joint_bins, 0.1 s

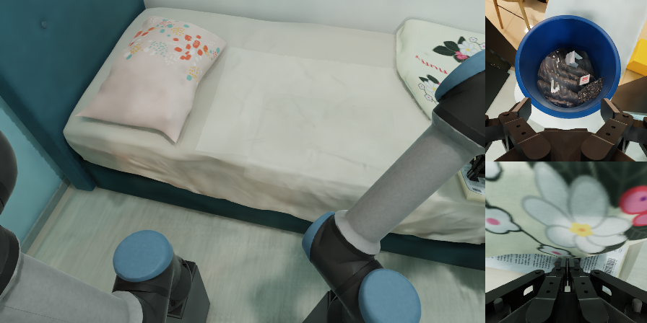R joints -228 -57 99 -132 -90 27, 515 -628 34, 0 -1 -100, -97 -25 0, 1. L joints -80 -77 72 -110 -84 -12, -266 897 442, -16 39 -91, 92 38 0, 85. Camera -194 1 864, 59 11 -80, 19 -98 0

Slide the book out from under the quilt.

129 127 130 127 128 129 0 128 128 128 128 128 128 255
